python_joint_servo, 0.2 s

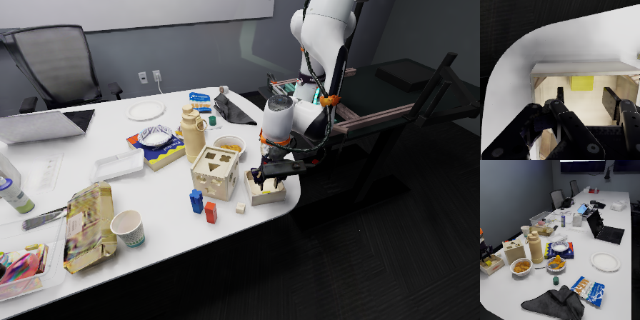R joints 60 41 -13 -120 24 160 127, 403 399 67, 2 3 -100, 98 -19 2, 50. Camera 710 888 732, -27 -68 -68, -93 36 0
arm.servo_j([1.053, 0.714, -0.231, -2.091, 0.423, 2.792, 2.219])
arm.gripper.move(0.050)

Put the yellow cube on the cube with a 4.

arm.servo_j([1.038, 0.754, -0.221, -2.047, 0.423, 2.780, 2.210])
